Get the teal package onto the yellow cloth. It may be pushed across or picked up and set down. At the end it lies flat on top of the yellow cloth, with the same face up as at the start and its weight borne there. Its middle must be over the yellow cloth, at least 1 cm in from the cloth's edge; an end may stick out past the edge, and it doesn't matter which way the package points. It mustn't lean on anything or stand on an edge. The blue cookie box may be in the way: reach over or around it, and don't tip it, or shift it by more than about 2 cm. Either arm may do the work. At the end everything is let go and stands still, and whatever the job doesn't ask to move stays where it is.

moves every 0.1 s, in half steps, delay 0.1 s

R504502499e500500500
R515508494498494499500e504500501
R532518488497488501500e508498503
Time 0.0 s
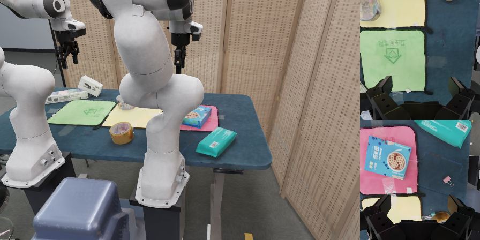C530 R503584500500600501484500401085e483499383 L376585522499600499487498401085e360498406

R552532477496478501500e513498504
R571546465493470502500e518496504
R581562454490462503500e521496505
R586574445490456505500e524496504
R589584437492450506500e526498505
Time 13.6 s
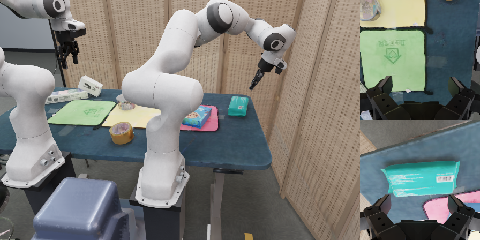C530 R599619555459589518461501408085e527535481 L376585522499600499487498401085e360498406

R496452511511504516500
R493480515506500508500
R490494516
R494498513
R497498508
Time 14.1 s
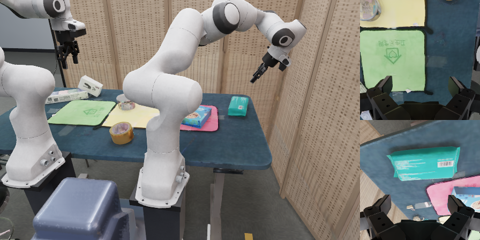C530 R598613556453585523460502408085e531534477 L376585522499600499487498401085e360498406

R503498503
R506498500
R504498499
hold
hold
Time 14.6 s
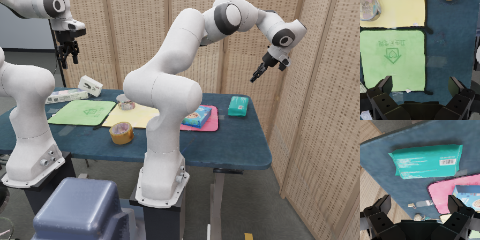C530 R599613557452584524459503409085e532534477 L376585522499600499487498401085e360498406

hold
hold
R499502497
R501502496
hold
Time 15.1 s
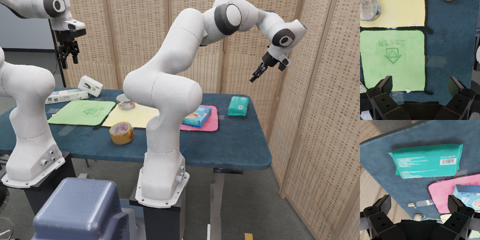C530 R598613557452584524460503409085e532534477 L376585522499600499487498401085e360498406

hold
hold
hold
R506530489494496494500
R510558478488492485500
R509556480490492486500
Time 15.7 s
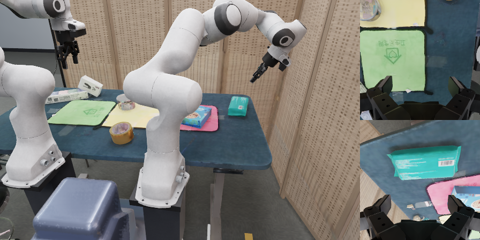C530 R599615555453586521461501408085e531535478 L376585522499600499487498401085e360498406

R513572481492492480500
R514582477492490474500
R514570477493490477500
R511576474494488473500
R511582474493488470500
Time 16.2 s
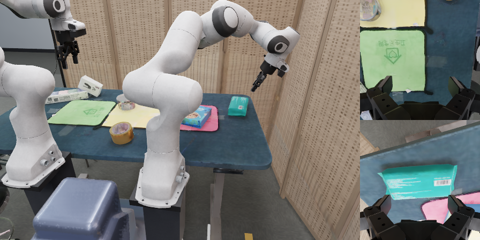C530 R601628553462592512464498407085e529537481 L376585522499600499487498401085e360498406

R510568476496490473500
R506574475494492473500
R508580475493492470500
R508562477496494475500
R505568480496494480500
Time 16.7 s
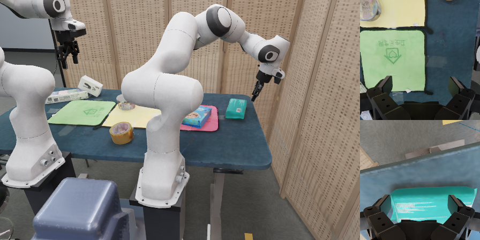C530 R602642551475597507467498406085e524539485 L376585522499600499487498401085e360498406

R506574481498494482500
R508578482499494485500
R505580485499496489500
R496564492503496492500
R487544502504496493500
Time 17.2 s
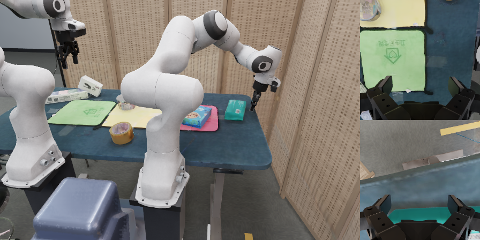C530 R602655549481598503468497405085e521543488 L376585522499600499487498401085e360498406

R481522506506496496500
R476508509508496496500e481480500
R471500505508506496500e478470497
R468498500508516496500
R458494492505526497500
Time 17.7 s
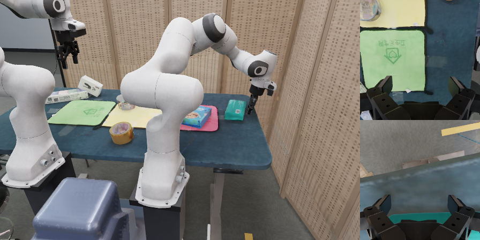C530 R599659551483598503467497406085e519544489 L376585522499600499487498401085e360498406

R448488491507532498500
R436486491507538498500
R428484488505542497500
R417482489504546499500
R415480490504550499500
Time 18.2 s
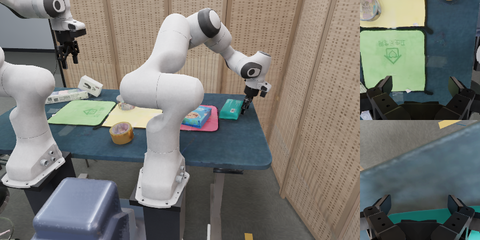C530 R591659552485599507448498414085e513539490 L376585522499600499487498401085e360498406

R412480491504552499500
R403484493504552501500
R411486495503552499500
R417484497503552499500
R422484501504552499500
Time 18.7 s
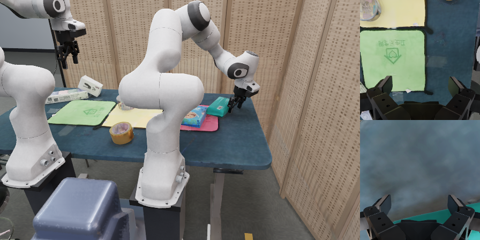C530 R577659555488599511425498433085e503534490 L376585522499600499487498401085e360498406

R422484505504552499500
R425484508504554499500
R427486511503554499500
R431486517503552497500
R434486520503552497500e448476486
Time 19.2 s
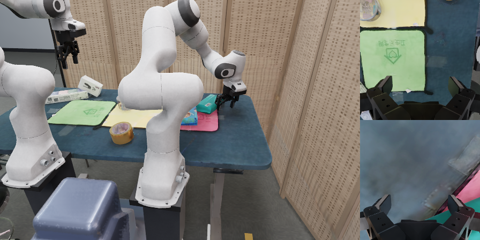C530 R564659559492599514409498459085e493532490 L376585522499600499487498401085e360498406

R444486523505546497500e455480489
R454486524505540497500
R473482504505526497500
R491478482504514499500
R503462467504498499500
